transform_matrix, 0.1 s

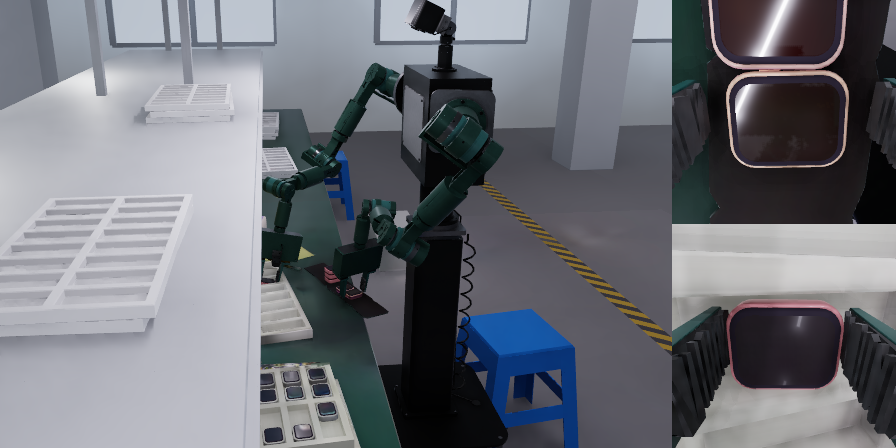R 452 -144 33, 24 11 -97, 95 18 25, 50. L 189 -59 25, 9 -19 -98, -89 -45 0, 70. Camera 435 1775 920, -10 -93 -34, -99 10 0
right matrix: -0.198 0.951 0.239 0.452 0.978 0.176 0.108 -0.144 0.061 0.255 -0.965 0.033; gripper: 0.050
left matrix: 0.440 -0.894 0.092 0.189 -0.874 -0.449 -0.187 -0.059 0.208 0.002 -0.978 0.025; gripper: 0.070

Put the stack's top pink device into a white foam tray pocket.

right gripper: 0.043
left gripper: 0.065
